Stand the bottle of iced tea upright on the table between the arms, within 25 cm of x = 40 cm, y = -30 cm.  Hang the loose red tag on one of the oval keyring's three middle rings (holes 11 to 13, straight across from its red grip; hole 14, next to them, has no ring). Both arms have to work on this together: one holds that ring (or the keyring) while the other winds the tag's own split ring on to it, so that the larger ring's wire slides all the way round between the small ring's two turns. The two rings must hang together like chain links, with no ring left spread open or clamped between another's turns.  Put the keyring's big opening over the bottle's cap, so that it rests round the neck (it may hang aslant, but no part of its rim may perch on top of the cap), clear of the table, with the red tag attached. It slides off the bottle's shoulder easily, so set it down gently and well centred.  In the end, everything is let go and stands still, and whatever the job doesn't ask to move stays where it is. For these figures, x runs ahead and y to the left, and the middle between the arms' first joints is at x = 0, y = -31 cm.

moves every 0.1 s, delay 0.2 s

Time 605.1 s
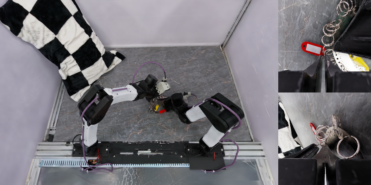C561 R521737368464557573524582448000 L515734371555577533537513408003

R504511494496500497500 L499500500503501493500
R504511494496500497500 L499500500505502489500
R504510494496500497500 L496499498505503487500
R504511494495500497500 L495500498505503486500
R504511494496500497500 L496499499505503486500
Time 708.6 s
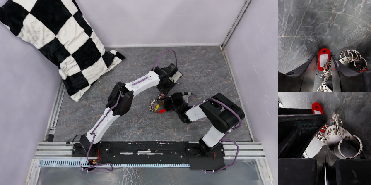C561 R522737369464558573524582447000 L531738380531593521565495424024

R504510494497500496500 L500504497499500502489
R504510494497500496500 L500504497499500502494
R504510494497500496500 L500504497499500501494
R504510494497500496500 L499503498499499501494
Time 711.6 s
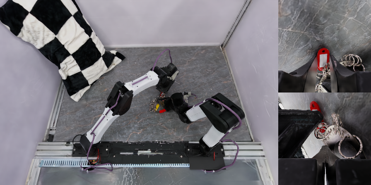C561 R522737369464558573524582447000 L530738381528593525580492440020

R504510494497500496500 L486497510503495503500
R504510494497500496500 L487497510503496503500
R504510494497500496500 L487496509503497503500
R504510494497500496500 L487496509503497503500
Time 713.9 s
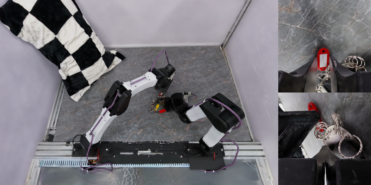C561 R522737369464558573524582447000 L528738382528591531584493446020

R504510494497500496500 L499491502
R504510494497500496500 L502491500
R504510494497500496500 L503491500
R504510494497500496500 L503491499
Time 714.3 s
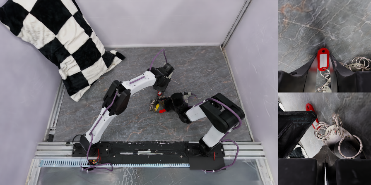C561 R522737369464558573524582447000 L525738384525591532585495448020

R504510494497500496500 L504491499
R504510494497500496500 L504491499
R504510494497500496500 L505491500
R504510494497500496500 L505491500
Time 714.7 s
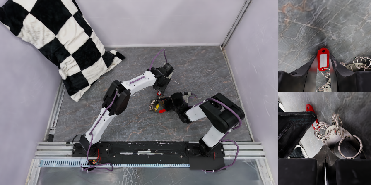C561 R522737369464558573524582447000 L525738384525591533585496447020

R504510494497500496500 L506492500
R504510494497500496500 L506492500
R504510494497500496500 L507492501501500497500
R504510494497500496500 L506493501
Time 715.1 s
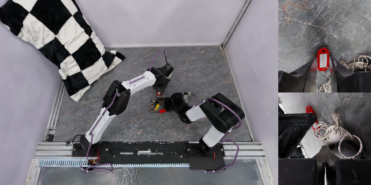C561 R522737369464558573524582447000 L524738384524592532585497447020

R504510494497500496500 L506494501
R504510494497500496500 L505496501
R504510494497500496500 L505496501
R504510494497500496500 L504496502
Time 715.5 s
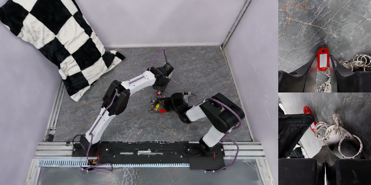C561 R522737369464558573524582447000 L525737384524591533585496447020

R504510494497500496500 L503497503501498499500
R504510494497500496500 L502497504500496500500
R504510494497500496500 L500498504500493502500
R504510494497500496500 L497502504499491504500
R504510494497500496500 L497507507500490505500
R504510494497500496500 L497511507500489505500
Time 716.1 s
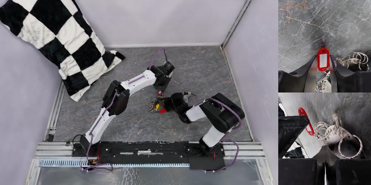C561 R522737369464558573524582447000 L525734384525591533586495449020

R504510494497500496500 L490526502496489509504
R504510494497500496500 L484539497493488512500
R504510494497500496500 L500500500500500500504
R504510494497500496500 L500500500500500500504
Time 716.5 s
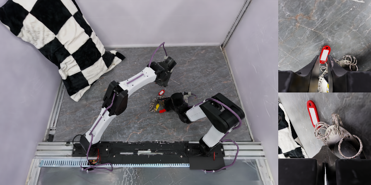C561 R522737369464558573524582447000 L528726388525588540590494457011

R504510494497500496500 L501498500
R504510494497500496500 L500501501500501500504
R504510494497500496500 L500505500500501501504
R504510494497500496500 L500505500
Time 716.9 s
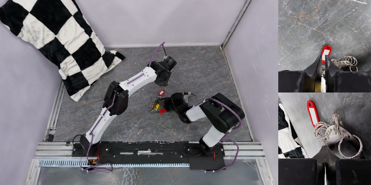C561 R522737369464558573524582447000 L527725388523589540591495459004

R504510494497500496500 L501505500500501501504
R504510494497500496500 L500505500
R504510494497500496500 L499506498501504500514
R504510494497500496500 L497506496502507500514
R504510494497500496500 L494507491504513501512
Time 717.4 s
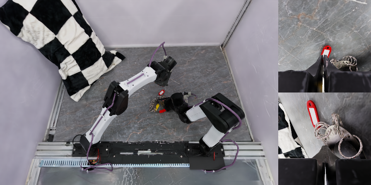C561 R522737369464558573524582447000 L527725388524589540591495458001

R504510494497500496500 L493504488506519500500
R504510494497500496500 L494501487508523499500
R504510494497500496500 L496500488509525498500
R504510494497500496500 L497502490510526497500
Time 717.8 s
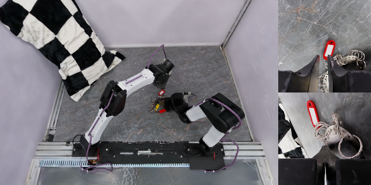C561 R522737369464558573524582447000 L524728384526589539586498449013

R504510494497500496500 L498505490510527496500
R504510494497500496500 L497509490509527496500
R504510494497500496500 L498509491509526496500
R504510494497500496500 L501507495507521496500
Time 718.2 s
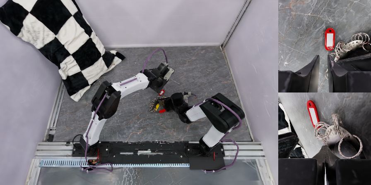C561 R522737369464558573524582447000 L521728380536586538572501430013

R504510494497500496500 L500506497506518496500
R504510494497500496500 L499505499505515496500
R504510494497500496500 L496507496505515496500
R504510494497500496500 L496507495504513497500
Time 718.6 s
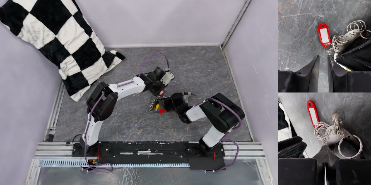C561 R522737369464558573524582447000 L520729377545582534556504417013

R504510494497500496500 L496507495504513497500
R504510494497500496500 L497507495504513497500
R504510494497500496500 L498507496502510497500
R504510494497500496500 L498507498501507498500
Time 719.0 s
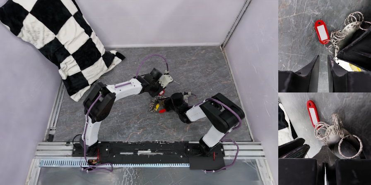C561 R522737369464558573524582447000 L519730375551580532546506412013

R504510494497500496500 L500505499500504498500
R504510494497500496500 L499506499500503499500
R504510494497500496500 L498507498
R504510494497500496500 L498507498
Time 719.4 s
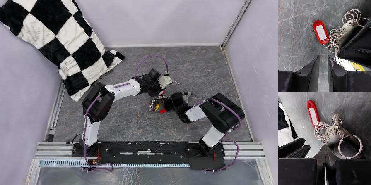C561 R522737369464558573524582447000 L519730375554579531541508409013

R504510494497500496500 L498506498
R504510494497500496500 L498504499
R504510494497500496500 L500502499
R504510494497500496500
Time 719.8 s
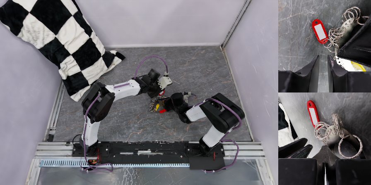C561 R522737369464558573524582447000 L518731375554579530540507409013

R504510494497500496500
R504510494497500497500
R504510494497500496500
R504510494497500496500 L500501500499497500495
R504510494497500496500 L500502500498495501495
R504510494497500496500 L500502501497491501500
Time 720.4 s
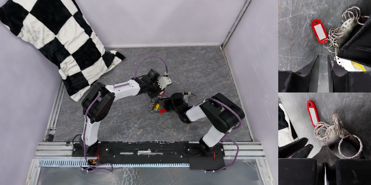C561 R522737369464558573524582447000 L518731375555578530540507408013

R504510494497500496500 L500503502496488502500
R504510494497500496500 L500503503496486503500
R504510494497500496500 L500503504495485504500
R504510494497500496500 L501505504495484504500
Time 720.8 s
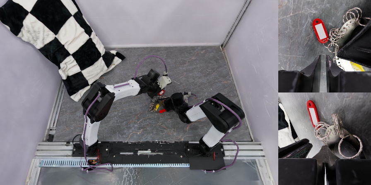C561 R522737369464558573524582447000 L518731375554579531544505411007

R504510494497500496500 L501508502494484505500
R504510494497500496500 L500514500493484506500
R504510494497500496500 L498518499492484507500
R504510494497500496500 L497519499492484508500
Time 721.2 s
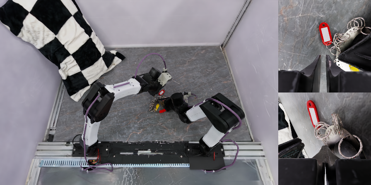C561 R522737369464558573524582447000 L519728377551578536555503416007

R504510494497500496500 L497518500492484508500
R504510494497500496500 L498516500493484507500
R504510494497500496500 L498516499493484507500
R504510494497500496500 L497516498493484507500
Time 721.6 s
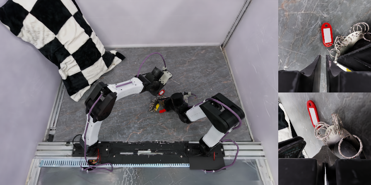C561 R522737369464558573524582447000 L519729378544581538565500424007

R504510494497500496500 L497517498494484507500
R504510494497500497500 L497517498494484507500
R504510494497500496500 L496517498494484507500
R504510494497500496500 L497516499494484507500
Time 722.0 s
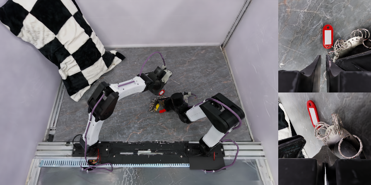C561 R522737369464558573524582447000 L520730378539583539573498432007

R504510494497500496500 L497516499494483508500
R504510494497500496500 L497516499494483508500
R504510494497500496500 L496517498494483508500
R504510494497500496500 L494518497494485508500
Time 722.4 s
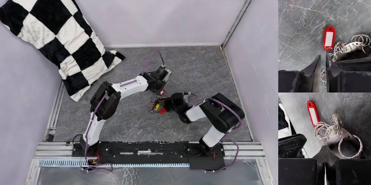C561 R522737369464558573524582447000 L521730379533585540581496442007

R504510494497500496500 L493519496495487508500
R504510494497500496500 L493519497495490508500
R504510494497500496500 L494520497496493508500
R504510494497500496500 L495520497497495507500
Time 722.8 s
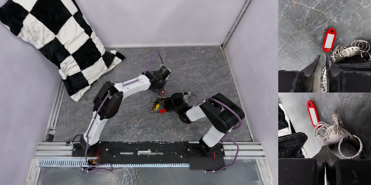C561 R522737369464558573524582447000 L521731379527587540587495451007

R504510494497500496500 L495519497497496507500
R504510494497500496500 L495517497498497507500
R504510494497500496500 L494517497498497507500
R504510494497500496500 L495516497498497507500
